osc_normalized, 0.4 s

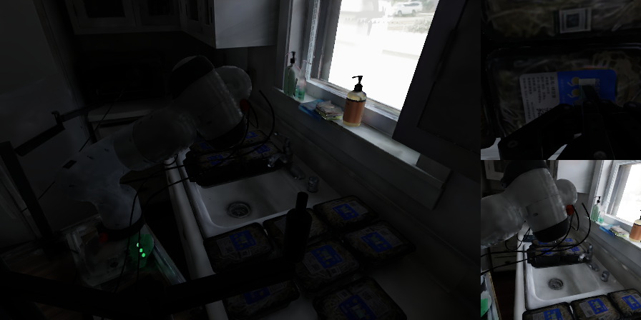R 447 220 118, 0 0 -100, -94 33 0, 0. Camera -92 -675 673, 54 66 -53, 78 -63 0

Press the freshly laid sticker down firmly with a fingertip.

[0.045, 0.194, 0.138, -0.015, -0.002, 0.005, 0.42]
